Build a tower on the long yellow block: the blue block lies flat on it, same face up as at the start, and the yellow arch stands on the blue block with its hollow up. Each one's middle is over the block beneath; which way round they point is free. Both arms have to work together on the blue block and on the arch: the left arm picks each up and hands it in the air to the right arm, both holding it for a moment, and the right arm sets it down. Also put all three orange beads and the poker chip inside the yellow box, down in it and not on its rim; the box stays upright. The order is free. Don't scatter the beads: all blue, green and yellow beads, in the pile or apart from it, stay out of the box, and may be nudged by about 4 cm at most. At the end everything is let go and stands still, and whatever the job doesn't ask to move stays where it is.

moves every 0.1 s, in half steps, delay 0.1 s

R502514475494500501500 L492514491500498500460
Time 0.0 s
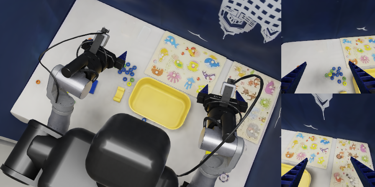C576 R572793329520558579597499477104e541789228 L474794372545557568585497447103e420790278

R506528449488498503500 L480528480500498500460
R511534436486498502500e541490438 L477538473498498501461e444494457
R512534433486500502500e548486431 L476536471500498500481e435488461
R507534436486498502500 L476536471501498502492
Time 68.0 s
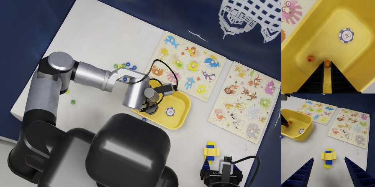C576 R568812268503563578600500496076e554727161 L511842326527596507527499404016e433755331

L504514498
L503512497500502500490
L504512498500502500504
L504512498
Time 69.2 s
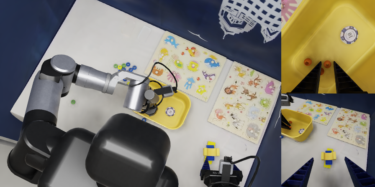C576 R568812268503563578600500496076e554727161 L511847326526596507527499404031e434757330

hold
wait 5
L500470500
L500440500
L504404505
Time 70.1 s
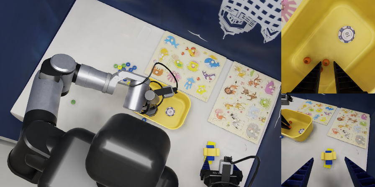C576 R568812268503563578600500496076e554727161 L511844325526596507527499404031e434755331

L504388505
L507380506
L504380505e494460516
L504426505e494482507
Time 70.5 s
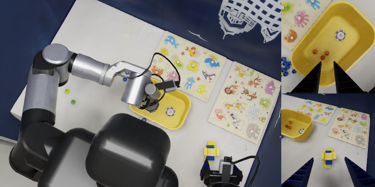C576 R568812268503563578600500496076e554727161 L510822325526596507527499404031e433746335

L505476502
hold
hold
hold
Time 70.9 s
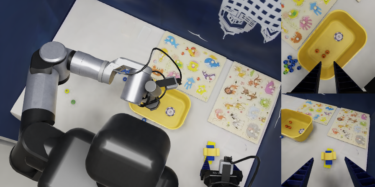C576 R568812268503563578600500496076e554727161 L511816326527596507527500404031e432744336

hold
hold
hold
hold
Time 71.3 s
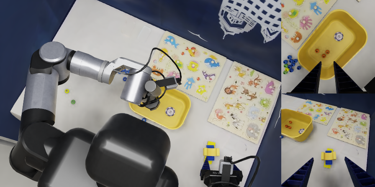C576 R568812268503563578600500496076e554727161 L511816326527596507527500404031e432744336

hold
hold
hold
hold
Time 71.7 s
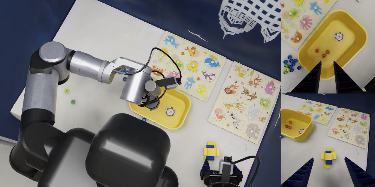C576 R568812268503563578600500496076e554727161 L511816326527596507527500404031e432744336

hold
hold
hold
hold
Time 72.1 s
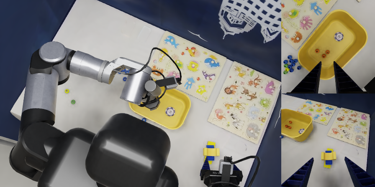C576 R568812268503563578600500496076e554727161 L511816326527596507527500404031e432744336

done
